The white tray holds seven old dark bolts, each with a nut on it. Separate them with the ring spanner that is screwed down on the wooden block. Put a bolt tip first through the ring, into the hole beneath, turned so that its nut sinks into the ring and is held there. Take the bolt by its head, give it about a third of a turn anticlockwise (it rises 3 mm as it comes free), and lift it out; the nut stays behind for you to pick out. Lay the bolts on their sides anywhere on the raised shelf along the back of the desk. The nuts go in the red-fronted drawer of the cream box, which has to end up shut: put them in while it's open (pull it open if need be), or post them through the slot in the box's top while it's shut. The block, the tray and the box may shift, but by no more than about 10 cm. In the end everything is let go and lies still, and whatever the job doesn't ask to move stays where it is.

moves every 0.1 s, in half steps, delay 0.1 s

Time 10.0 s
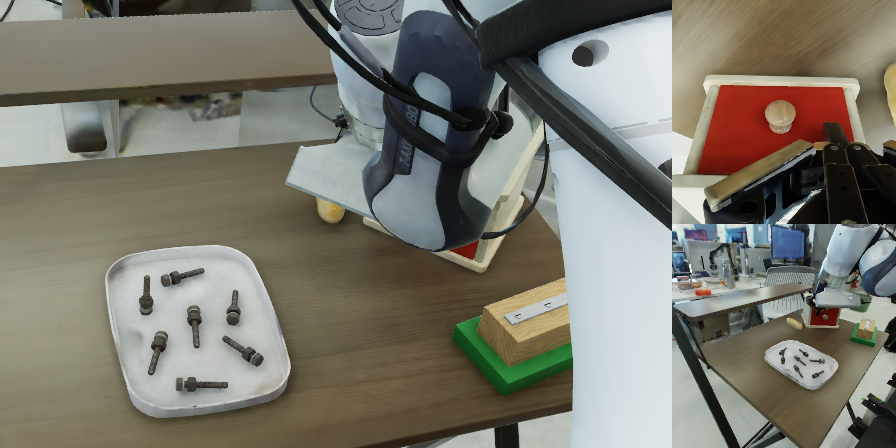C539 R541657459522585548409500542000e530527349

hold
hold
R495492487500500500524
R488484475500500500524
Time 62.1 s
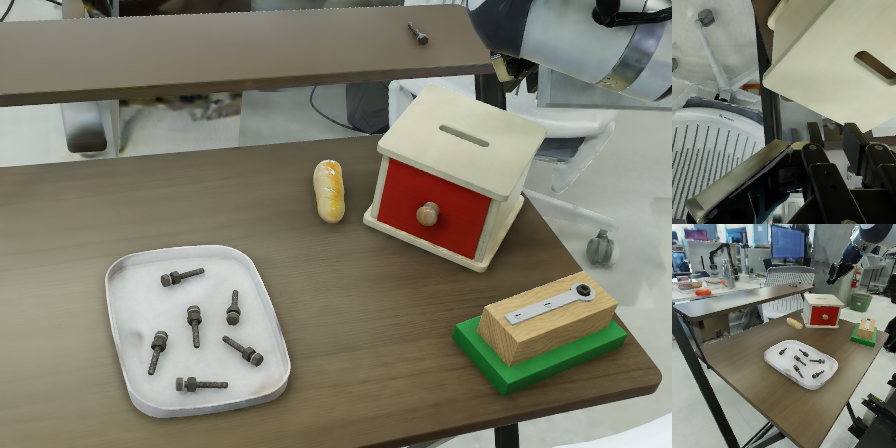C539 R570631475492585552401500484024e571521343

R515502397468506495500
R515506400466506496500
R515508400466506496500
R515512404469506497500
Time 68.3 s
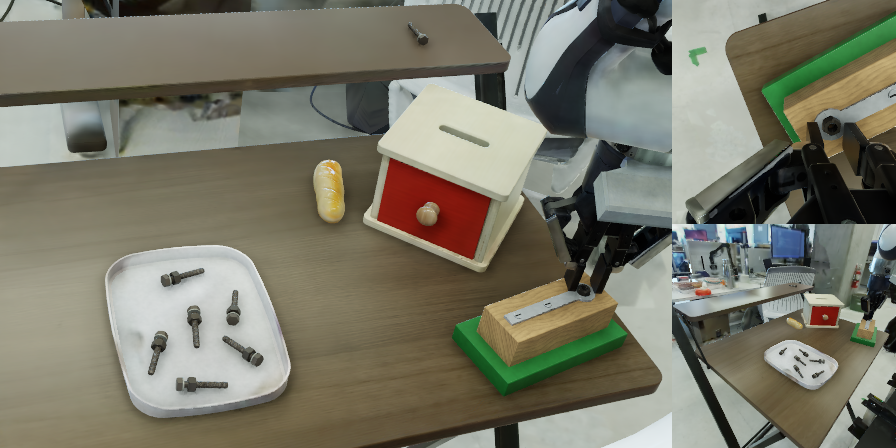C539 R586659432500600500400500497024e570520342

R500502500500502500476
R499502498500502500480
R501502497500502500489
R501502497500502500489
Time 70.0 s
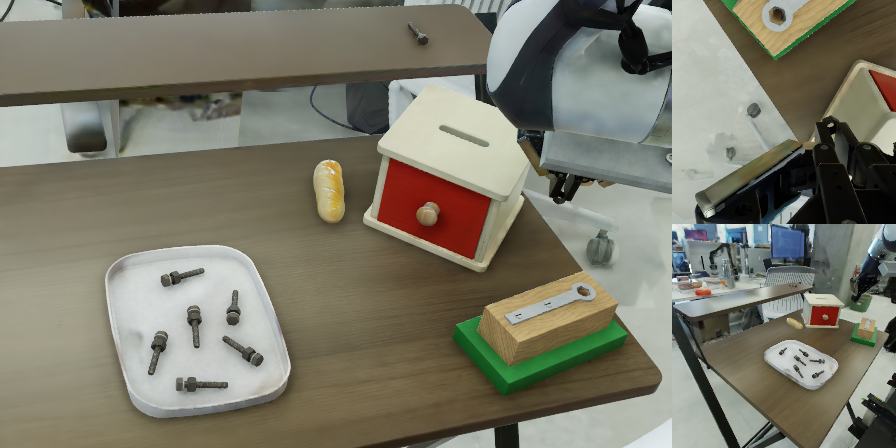C539 R578642448505594535401500515011e562513337

R455458534533518493490
R457462534531516494490
R459470533528514493490
R462478535527514494490
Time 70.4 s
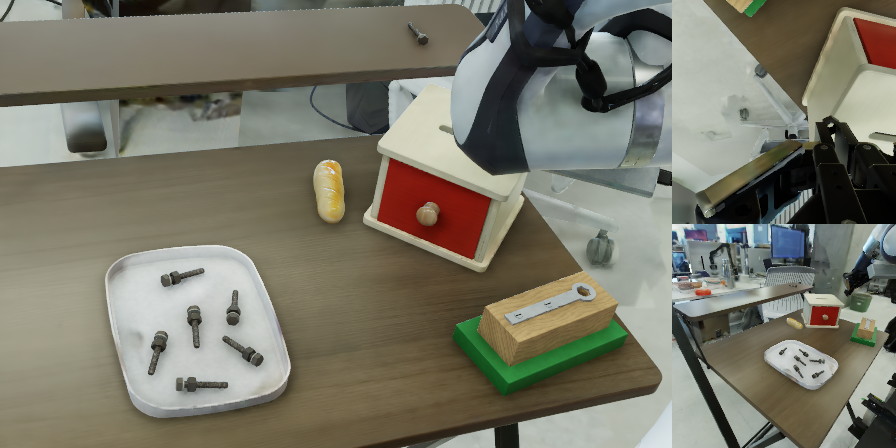C539 R573637455513586550403500524011e552513339

R466482538526514492490
R465484543527516491490
R462486551529516490490
R457488561533516489490
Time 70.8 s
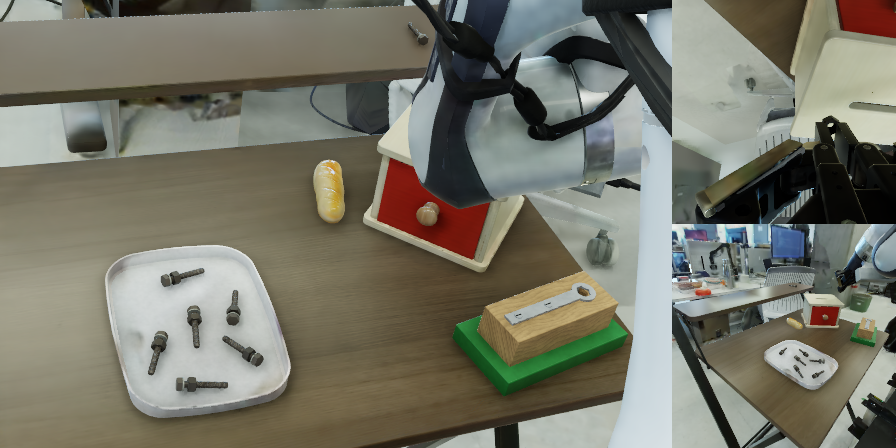C539 R568634460520577560405500531011e537517342

R456492568534518488490
R470496556526514490490
R473504554522512490490
R480508550519510489490
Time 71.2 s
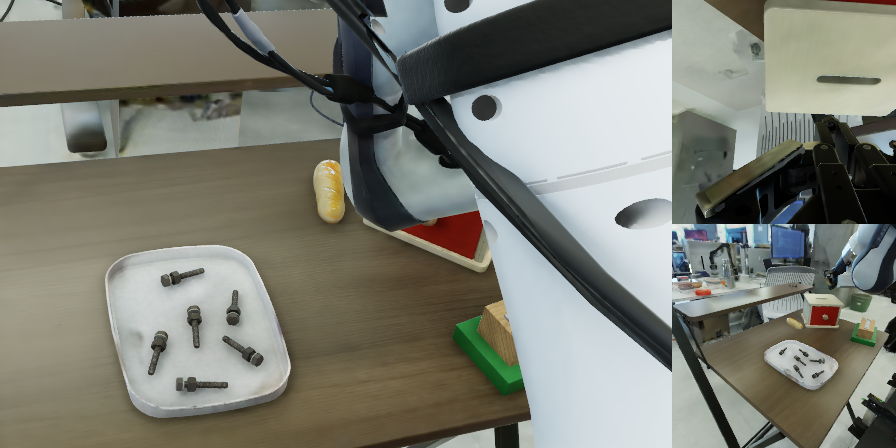C539 R561633468528567569407500538011e519527344

R488506544516510491490
R489514534512508493490
R492520523511506496490
R497522515508506498490
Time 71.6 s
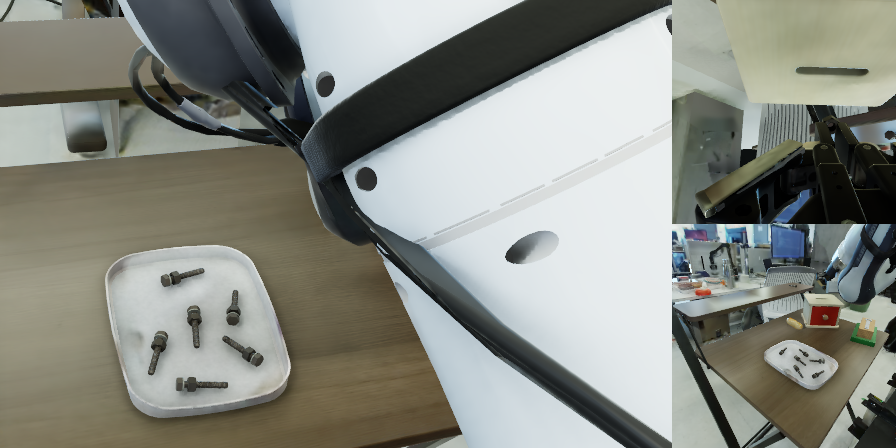C539 R558634473533559573409500541011e510537346

R500524509505504497490
R501522506
R499522503
R499520503
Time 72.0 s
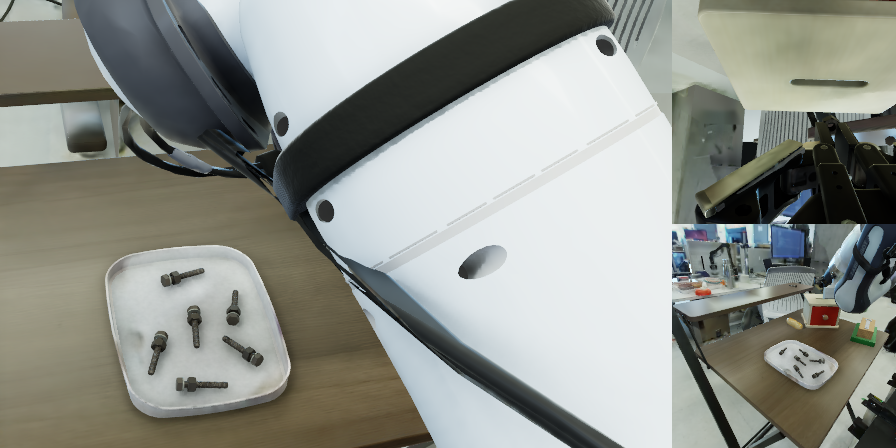C539 R558637474534557574409501541011e507542347

R500518500
R500512500
R500508500
R499504498
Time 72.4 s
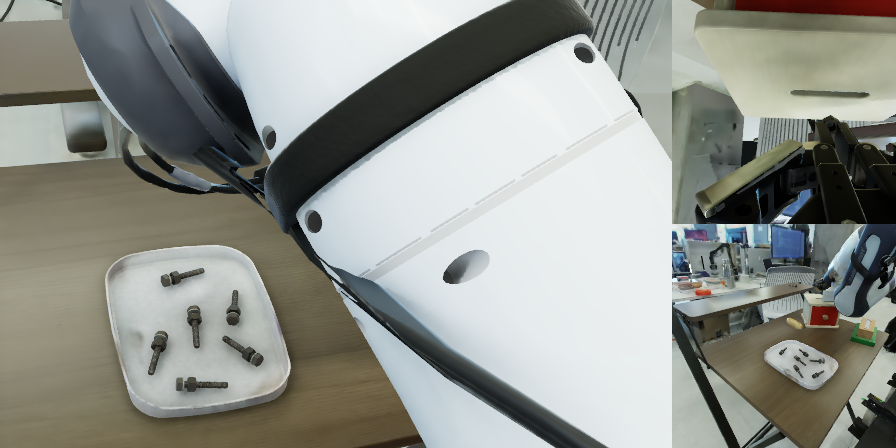C539 R558639475535557575409501541011e506544348

hold
R499504498
R496506497
R496508497
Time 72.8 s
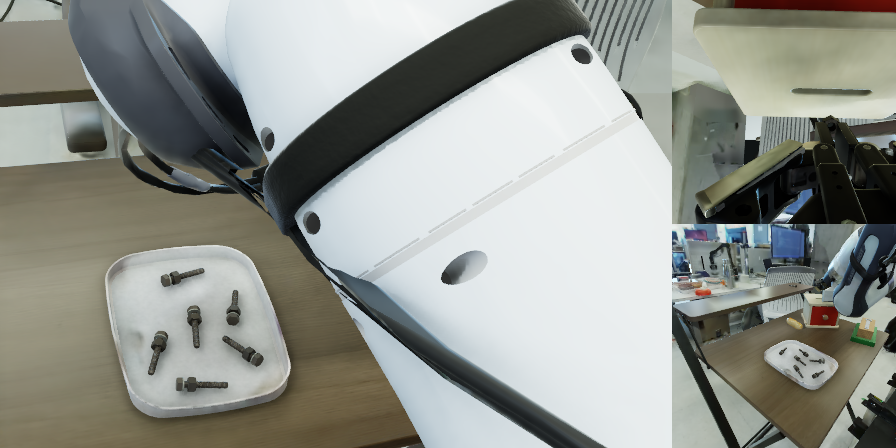C539 R558639475535556575409500543011e506545348

R496506497
R499504498
hold
hold
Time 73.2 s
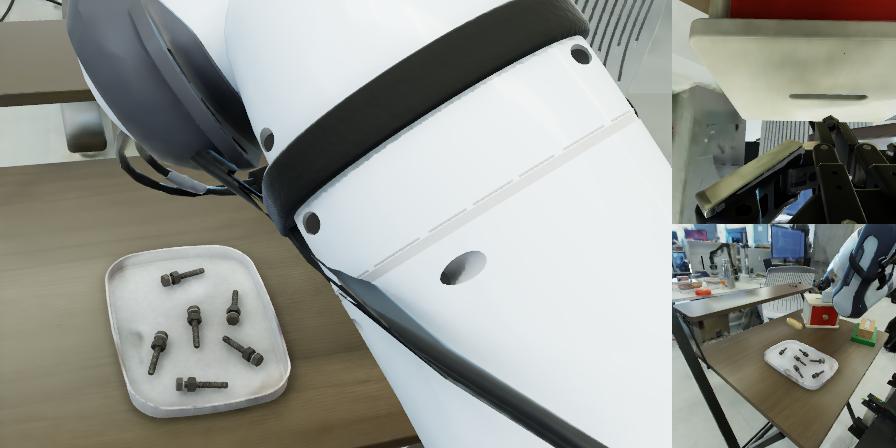C539 R558639475535557575410500543011e506545348

hold
R502504499
R502508499
R501512497
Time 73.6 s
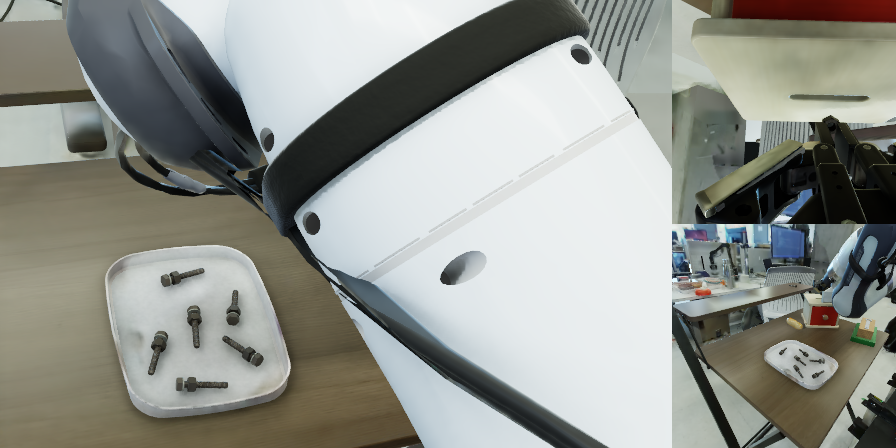C539 R558640475535557574410501543011e506545348

R502514499
R503516498
R504516500
R504514503
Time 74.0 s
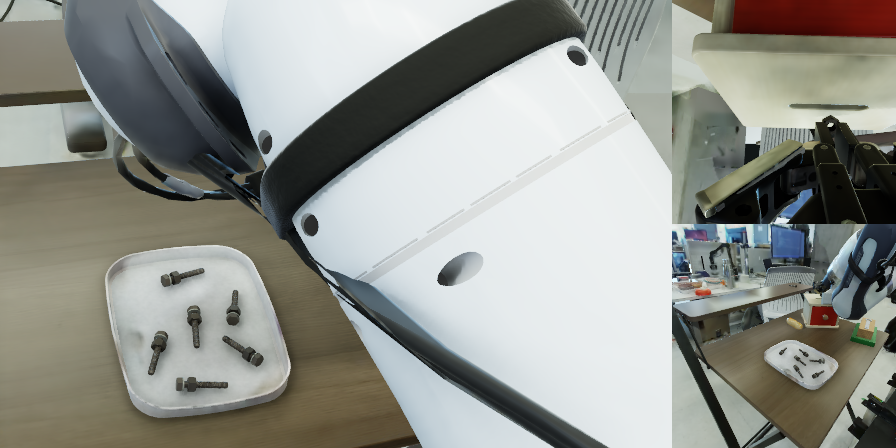C539 R558641474535558574410501543011e506546348

R504514503
R505510504
R505506504
R505502504
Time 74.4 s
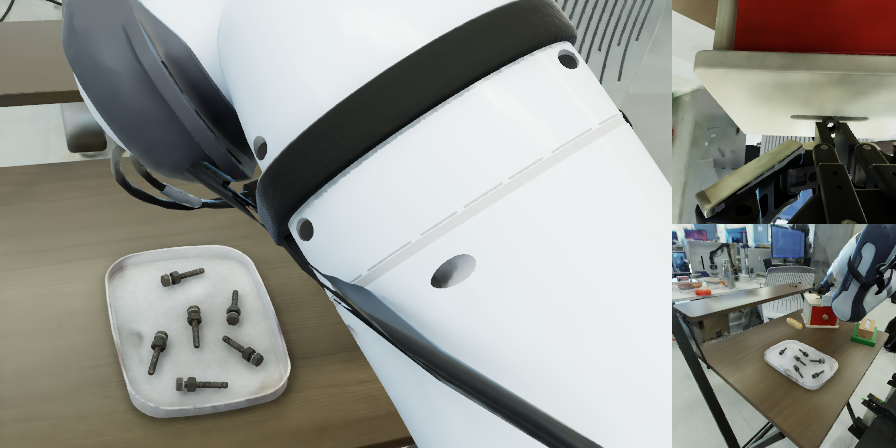C539 R558643474536558573410502543011e505547348

R504500507
R504500507
R503500505
R504500503
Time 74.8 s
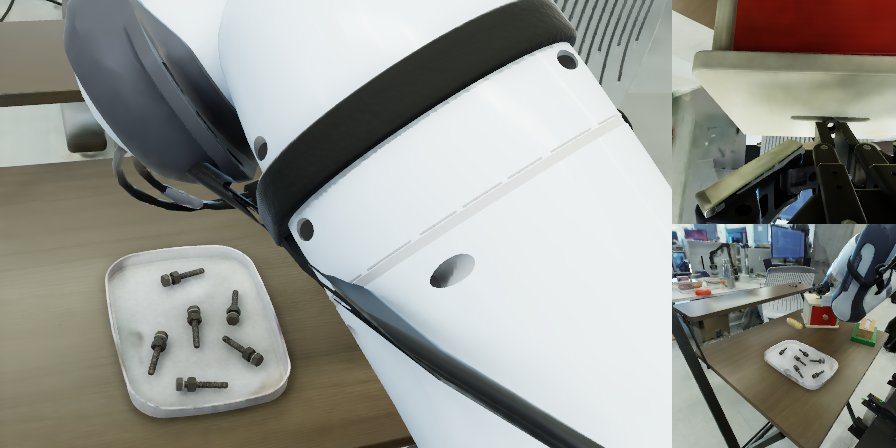C539 R558643474536558573410501543011e506547349

hold
hold
hold
R498500501501500502514
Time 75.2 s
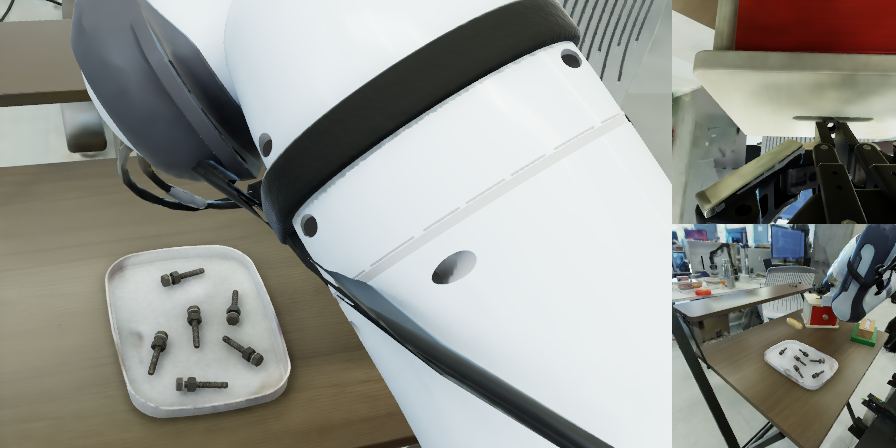C539 R558643474535558574410501543011e506547349

R498500501501500502511
R500500500501500502511
hold
hold
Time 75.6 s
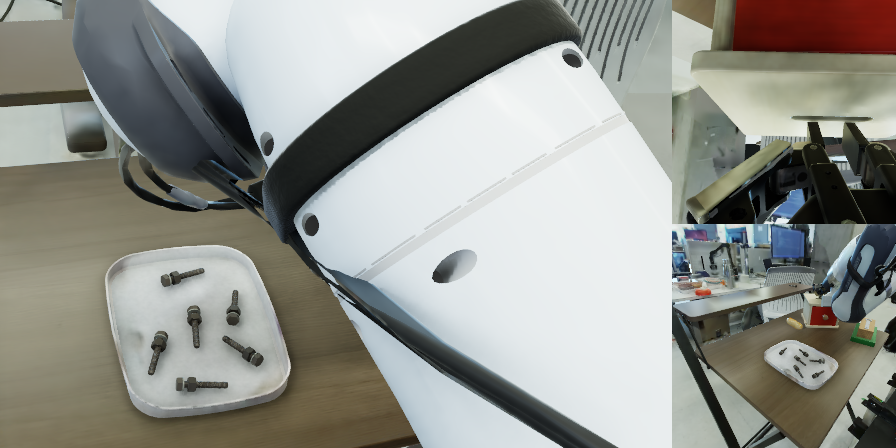C539 R558643474535557574410500543023e506547349

hold
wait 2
R495484496
R495468491
R488454484494500501500
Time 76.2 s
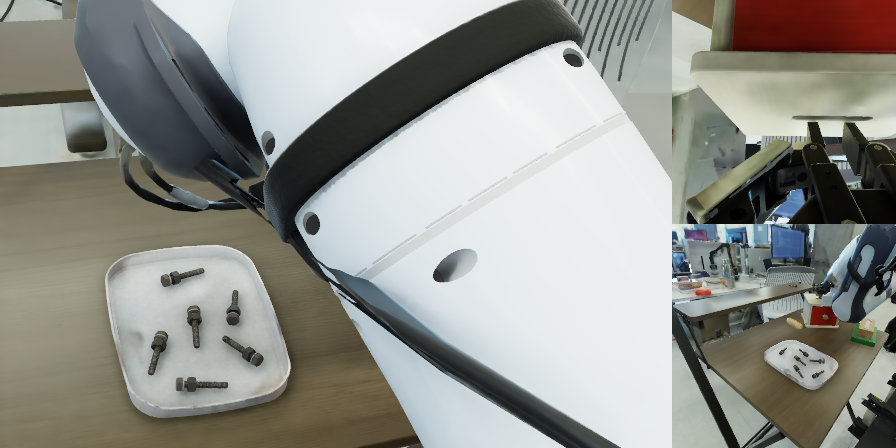C539 R558643475535557574410499543023e507547349

R484442475489498504500
R464444452476496507500
R447452431465494511500
R453466433466496510500
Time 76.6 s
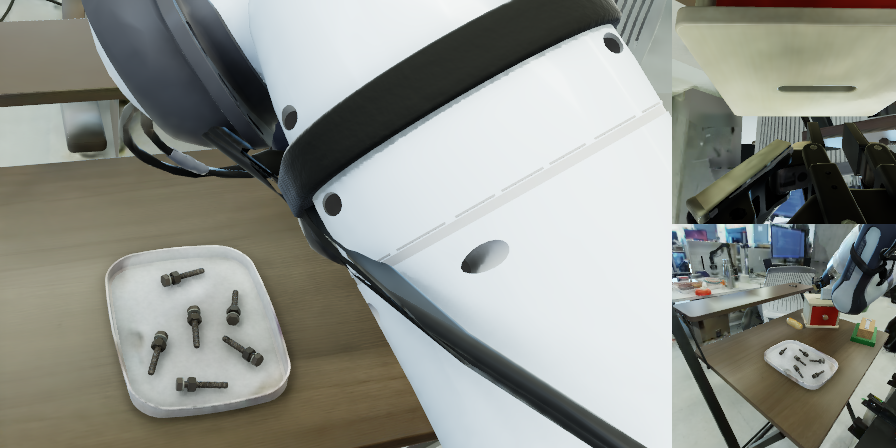C539 R555636474532560573409498541023e509539346

R441478421461494513500
R432492412457492513500
R439500417459492514500
R433500414458492515500
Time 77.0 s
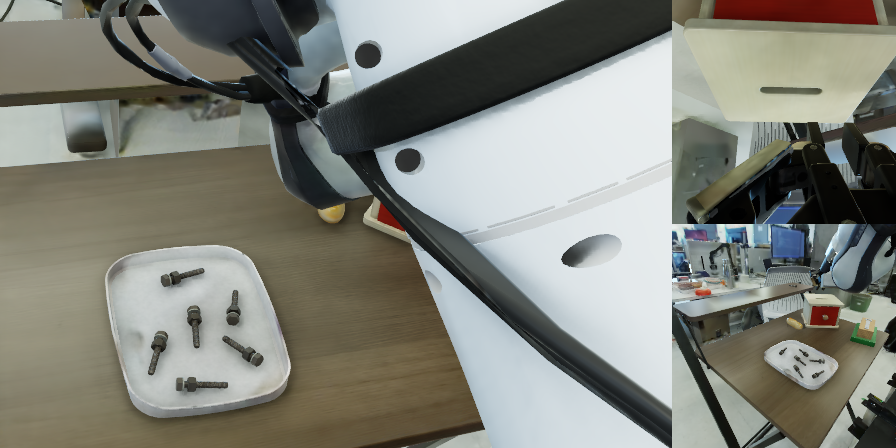C539 R546633468526572564408499539023e512527340

R428504410452490516500
R442504422459490512500
R438502423457488513500
R438506418453488515500
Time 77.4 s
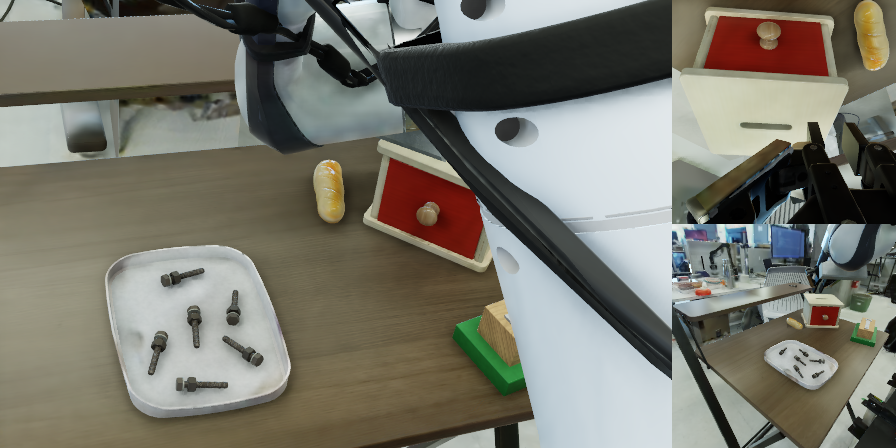C539 R536634460519584550407500536023e517518335

R455508433461490513500
R450504436459490514500
R446506432455490514500
R434512427449488515500
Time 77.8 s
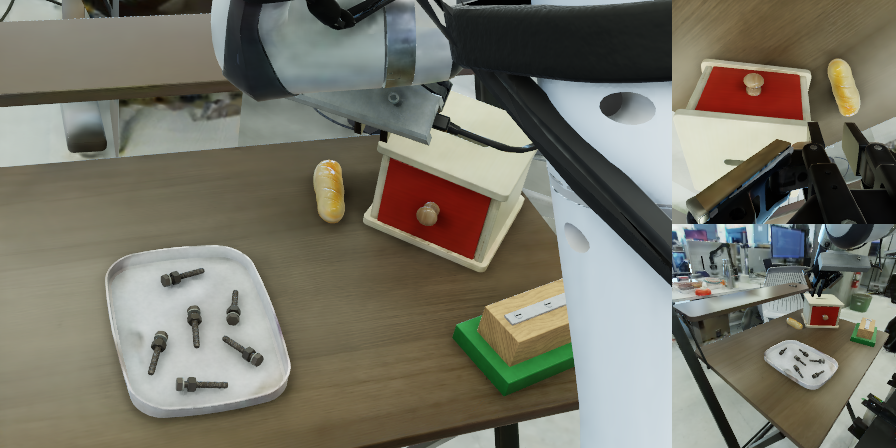C539 R529635453513592536406500533023e521514333

R425514425445488517500
R422516427444488518500
R422518427444488518500
R421522430443488516500
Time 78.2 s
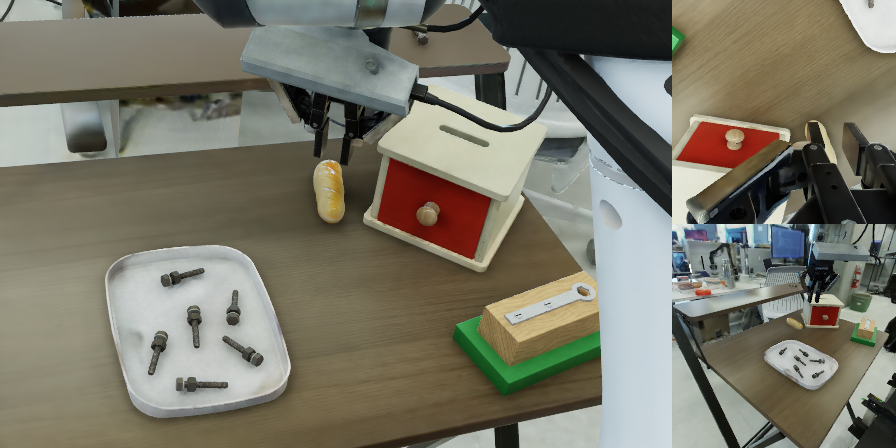C539 R517637442503600509404501527023e524514334

R423528433444488515500
R422538436443488514500
R421544437443488514500
R421550437443488514500
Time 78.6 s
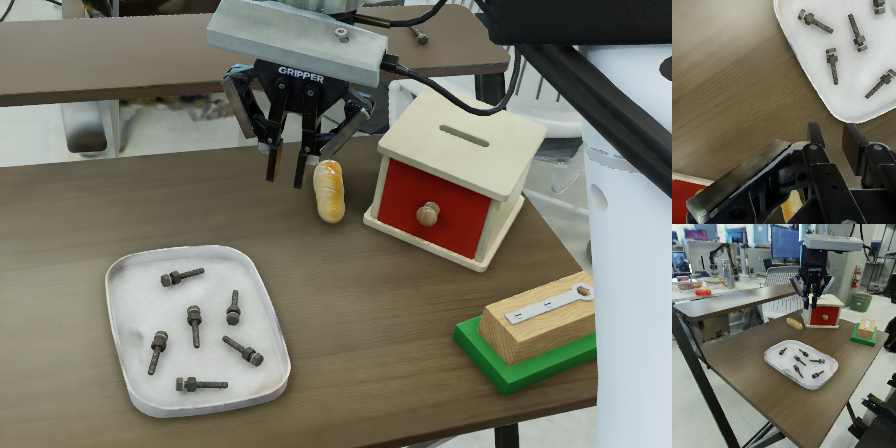C539 R508639433498599486403501523023e524517337

R421550437443488514500
R440540456458490510500
R441540457458490510500
R438542450455490509500
